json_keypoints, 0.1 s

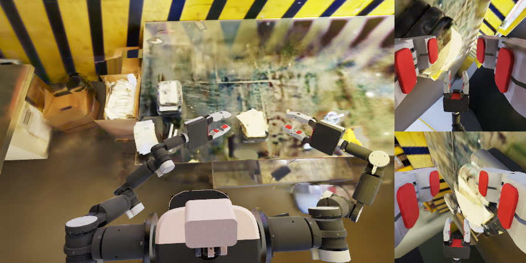R 517 -477 215, 65 61 -45, -57 1 -82, 64. L 532 -158 215, 43 -85 -31, 57 -1 82, 64. Camera 72 30 1251, 36 -2 -93, -5 -100 0
{"right": {"points": [438.5, -550.2, 268.9, 540.9, -477.2, 250.0, 493.1, -476.6, 180.7]}, "left": {"points": [480.2, -56.7, 252.3, 556.2, -158.6, 249.7, 508.6, -157.7, 180.5]}}

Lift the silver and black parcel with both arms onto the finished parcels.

{"done": true}
